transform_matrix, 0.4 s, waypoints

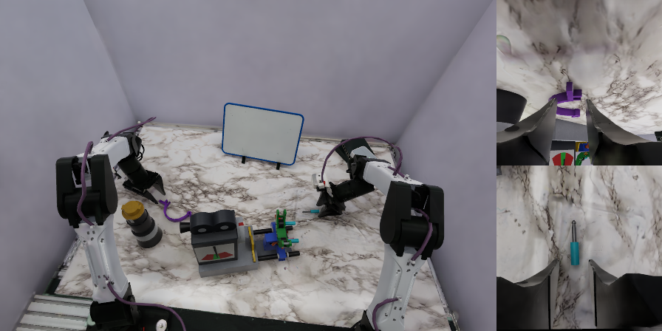R 394 -225 32, -7 70 -71, 99 10 1, 36. L 378 344 33, -4 -17 -98, 92 -38 3, 35. Camera -77 5 810, 63 4 -78, 9 -100 3
right matrix: -0.078 0.995 -0.066 0.394 0.702 0.102 0.705 -0.225 0.708 0.009 -0.707 0.032; gripper: 0.036
left matrix: 0.378 0.925 -0.043 0.378 0.909 -0.379 -0.173 0.344 -0.176 0.026 -0.984 0.033; gripper: 0.035

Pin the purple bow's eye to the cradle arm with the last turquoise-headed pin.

right matrix: -0.077 0.994 -0.081 0.393 0.703 0.112 0.702 -0.217 0.707 -0.003 -0.707 0.016; gripper: 0.037
left matrix: 0.368 0.928 -0.058 0.375 0.912 -0.373 -0.170 0.342 -0.179 0.010 -0.984 0.013; gripper: 0.033
